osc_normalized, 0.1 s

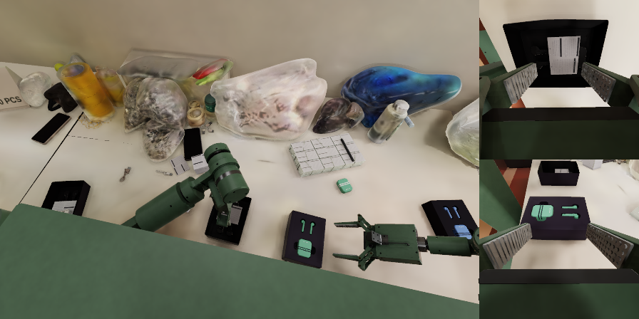R 340 -247 77, 4 77 -64, 100 -5 0, 85. L 362 95 76, -2 -6 -100, 100 -7 -2, 75. Base. Head 12 58. Camera 116 12 828, 52 11 -85, 20 -98 0

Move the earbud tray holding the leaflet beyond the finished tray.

[0.000, 0.000, 0.000, 0.000, 0.000, 0.000, -1.00, -0.096, -0.037, -0.001, -0.133, 0.034, -0.014, -0.77, 0.000, 0.000, 0.000, 0.000, 0.000]
